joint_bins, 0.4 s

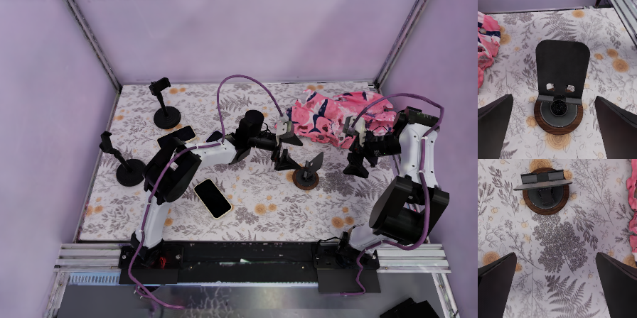R joints -24 85 74 -81 -44 -93, 261 -318 174, 26 65 -71, 93 -37 1, 86. L joints -44 122 79 31 54 7, 298 -171 146, -16 -98 -15, -99 15 3, 86. Camera -185 -8 955, 50 3 -87, 1 -100 -3

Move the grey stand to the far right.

126 127 127 128 128 129 255 127 138 143 116 132 136 255
